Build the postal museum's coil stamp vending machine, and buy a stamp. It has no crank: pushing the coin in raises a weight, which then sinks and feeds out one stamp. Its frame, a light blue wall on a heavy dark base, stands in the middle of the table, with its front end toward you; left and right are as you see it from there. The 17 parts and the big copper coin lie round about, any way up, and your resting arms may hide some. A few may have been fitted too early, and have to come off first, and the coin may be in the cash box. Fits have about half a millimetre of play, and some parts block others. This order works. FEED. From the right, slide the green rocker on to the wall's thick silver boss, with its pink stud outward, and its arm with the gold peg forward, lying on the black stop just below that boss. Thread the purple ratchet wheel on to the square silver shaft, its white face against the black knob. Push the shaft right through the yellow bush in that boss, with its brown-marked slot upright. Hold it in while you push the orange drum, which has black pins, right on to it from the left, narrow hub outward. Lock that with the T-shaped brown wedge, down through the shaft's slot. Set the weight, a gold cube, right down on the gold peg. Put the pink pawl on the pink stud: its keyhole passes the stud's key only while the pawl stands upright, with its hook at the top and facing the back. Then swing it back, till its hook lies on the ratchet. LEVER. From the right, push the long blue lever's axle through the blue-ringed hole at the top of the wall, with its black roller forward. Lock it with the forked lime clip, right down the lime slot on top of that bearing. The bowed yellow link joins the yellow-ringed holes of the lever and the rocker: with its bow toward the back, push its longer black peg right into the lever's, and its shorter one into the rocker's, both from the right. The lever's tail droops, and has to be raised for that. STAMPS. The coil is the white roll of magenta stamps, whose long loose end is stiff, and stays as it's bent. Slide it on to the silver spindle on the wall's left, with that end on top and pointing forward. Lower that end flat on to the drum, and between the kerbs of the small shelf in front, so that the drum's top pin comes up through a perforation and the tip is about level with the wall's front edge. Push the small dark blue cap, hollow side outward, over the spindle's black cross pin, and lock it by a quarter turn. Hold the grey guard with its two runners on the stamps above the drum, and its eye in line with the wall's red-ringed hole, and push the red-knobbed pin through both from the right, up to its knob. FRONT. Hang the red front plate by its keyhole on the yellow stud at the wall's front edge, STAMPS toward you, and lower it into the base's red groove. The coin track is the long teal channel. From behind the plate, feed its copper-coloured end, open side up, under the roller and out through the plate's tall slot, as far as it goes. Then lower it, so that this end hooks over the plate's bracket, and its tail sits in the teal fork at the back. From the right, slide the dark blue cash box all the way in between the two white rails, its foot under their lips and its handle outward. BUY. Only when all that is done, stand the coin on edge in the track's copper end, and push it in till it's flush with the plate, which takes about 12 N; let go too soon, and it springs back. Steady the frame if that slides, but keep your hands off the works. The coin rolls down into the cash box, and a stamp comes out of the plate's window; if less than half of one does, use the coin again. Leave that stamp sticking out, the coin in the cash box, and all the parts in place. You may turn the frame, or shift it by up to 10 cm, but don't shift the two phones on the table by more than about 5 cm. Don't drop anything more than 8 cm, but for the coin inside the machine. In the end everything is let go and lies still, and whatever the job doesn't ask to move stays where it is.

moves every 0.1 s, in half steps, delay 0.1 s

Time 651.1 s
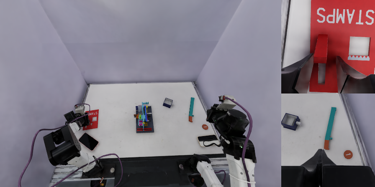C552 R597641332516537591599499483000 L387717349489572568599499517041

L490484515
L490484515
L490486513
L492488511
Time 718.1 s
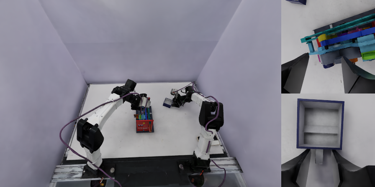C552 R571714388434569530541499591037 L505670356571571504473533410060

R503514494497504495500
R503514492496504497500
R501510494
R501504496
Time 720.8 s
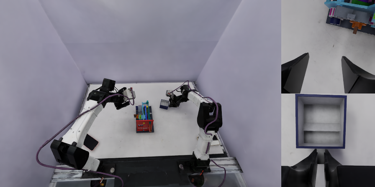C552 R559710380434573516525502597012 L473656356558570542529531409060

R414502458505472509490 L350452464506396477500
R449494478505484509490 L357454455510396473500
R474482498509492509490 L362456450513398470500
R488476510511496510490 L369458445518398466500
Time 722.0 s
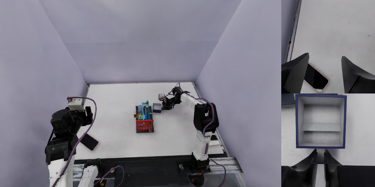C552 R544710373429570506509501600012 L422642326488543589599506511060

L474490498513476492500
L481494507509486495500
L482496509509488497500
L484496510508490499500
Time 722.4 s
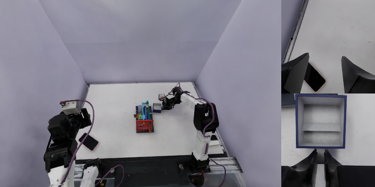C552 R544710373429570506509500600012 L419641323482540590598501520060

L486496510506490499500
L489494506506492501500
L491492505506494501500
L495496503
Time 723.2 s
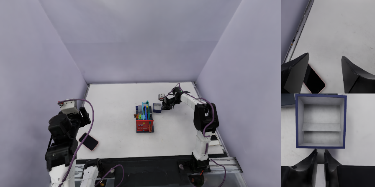C552 R544710373429570506509501600012 L417641325477537590597500525060

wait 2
R496502501
R490502500
R486504502
R482504501502500498490
R481504503
R475506502
R480510501
R484514501
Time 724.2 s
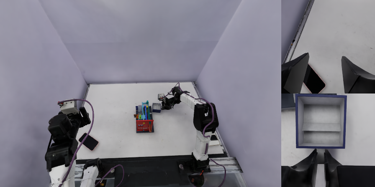C552 R543710373429570506509500600012 L417641325477537590597500525060

R490518500
R492520499
R490524496
R491528494
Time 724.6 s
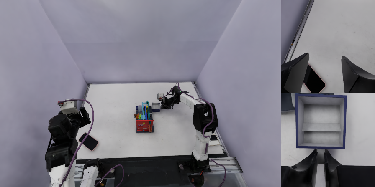C552 R542709374428569508509498600012 L417641325477537590597500525060

R489530490
R488534488494502497490
R490534484494502497490
R491532480493500495490
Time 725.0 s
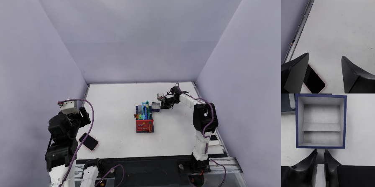C552 R541709375428569509509497600012 L417641325477537590597500525060

R493530479493500495490
R493526479495500495490
R494526475494500497490
R494524475494500497490
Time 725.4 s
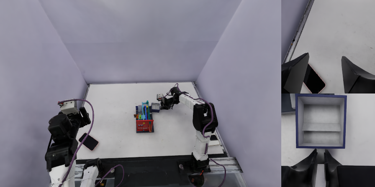C552 R541711374429570508508498600012 L417641325477537590597500525060

R495518481
R494510487
R494510487
R494510487
R494510487
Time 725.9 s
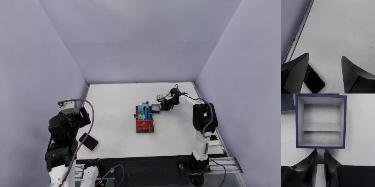C552 R541712373429570507508499600012 L417641325477537590597500525060

R494508487
R495502491
R497504493
R499504494
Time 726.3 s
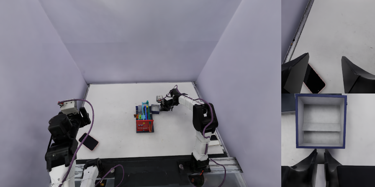C552 R541713372429570507508498600012 L417641325477537590597500525060

R499504494
R499504494
R499504494
R499504496
R499504496
R499504496
R499504496
R499504496
R499504496
R499504496
R499504496
R499504496
R498502498
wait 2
R498502498498496500490
R498504500
R500504502498492500490
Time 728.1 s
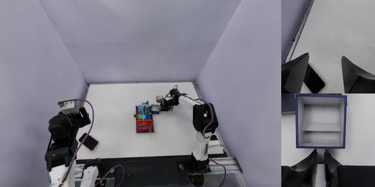C552 R541713372429570507509498600012 L417641325477537590597500525060

R502504502498492500490
R502506502498490502490
R502506502500490502490
R496506501497488504490
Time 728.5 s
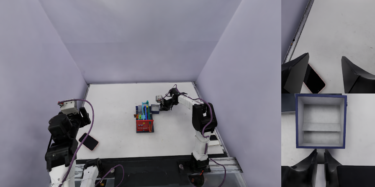C552 R540713372430571506506498600012 L417641325477537590597500525060

R494508501497488504490
R492508501497486504490
R492508501499486504490
R489508502499486504490
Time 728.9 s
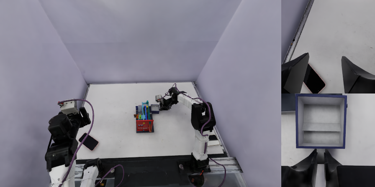C552 R540713373431572503503499600012 L417641325477537590597500525060

R487508504499488504490
R483508503499488506490
R481508505499490506490
R487508504499492506490
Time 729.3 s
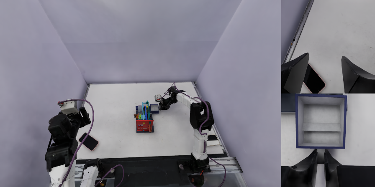C552 R539713373431572500499499600012 L417641325477537590597500525060

R489506502499494504490
R496506501499496504490
R498506502
R498506502
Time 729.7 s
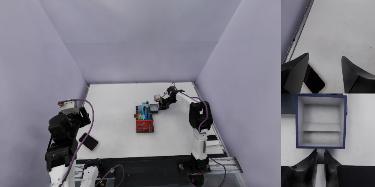C552 R538713374430572499497499600012 L417641325477537590597500525060

R498506502
R498506502
R498506502
R498506500
R500504500
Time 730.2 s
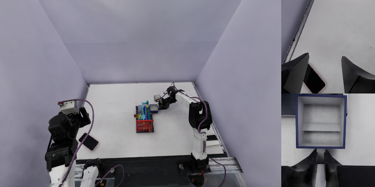C552 R537713374430571498496499600012 L417641325477537590597500525060

R500504500
R494504499
R490502500
R484502499
R478500500
R476500500
R472500500
R468500499
R466500499
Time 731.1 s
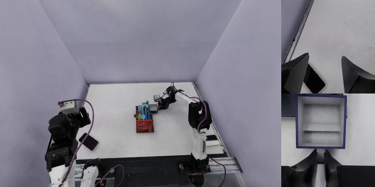C552 R536713374430571497495499600012 L417641325477537590597500525060

R464500498
R464500498
R464500498
R464500498
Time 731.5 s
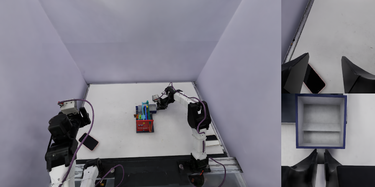C552 R534713374430571497495499600012 L417641325477537590597500525060

R462500498
R462500496
R462500496
R464500496
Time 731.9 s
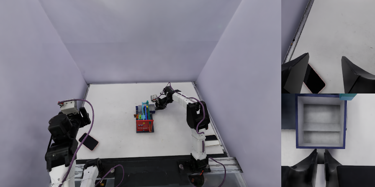C552 R531713374430571497495499600012 L417641325477537590597500525060

R464500496
R462500496
R462500496
R464500496
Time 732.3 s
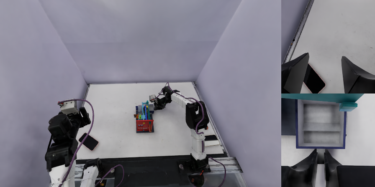C552 R528713373430572497495499600012 L417641325477537590597500525060

R466500497
R468500497
R468500497
R468500497
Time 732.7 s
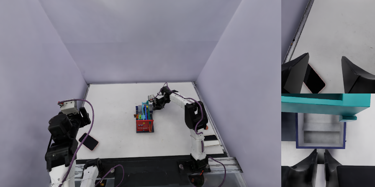C552 R526713373430572497495499600012 L417641325477537590597500525060

R474500498
R476500498
R480500497
R482500497
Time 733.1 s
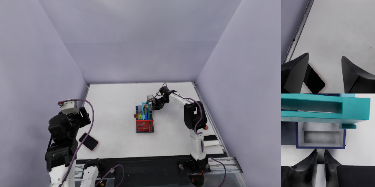C552 R524713373430572497495499600012 L417641325477537590597500525060

R484500497
R484500497
R486500498
R486498498
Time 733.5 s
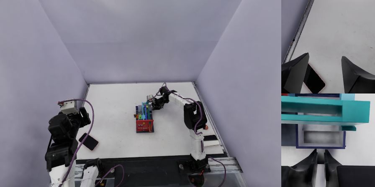C552 R523713373430571497495499600012 L417641325477537590597500525060

R486500498
R484498497
R482498499
R480498499
R478496498
R480496499
R482498499
R482498499
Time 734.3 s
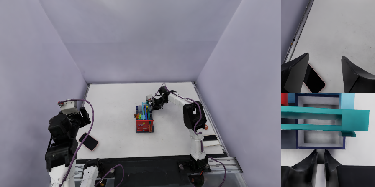C552 R522713373430572497495499600012 L417641325477537590597500525060

R482498499
R482496499
R482496499
R482496499
R482496499
R484498499
R484496499
R494498501
R506500503500502500490
R506500503500502500524
R506500503500502500524
R506500503500502500522
R508492511
R511488518506504501500
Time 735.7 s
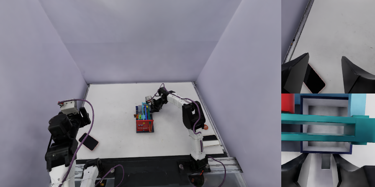C552 R521715371431572494494502600035 L417641325477537590597500525060

R510488516506504501500
R508488515506504501500
R506488513506504501500
R506488513506504501500
R513484508504502501500
R518480501500502500500
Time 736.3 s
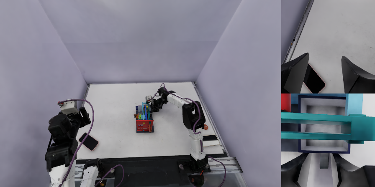C552 R522715372430572495494501600035 L417641325477537590597500525060

R527470498
R529460495
R535446497
R536436504506498501500
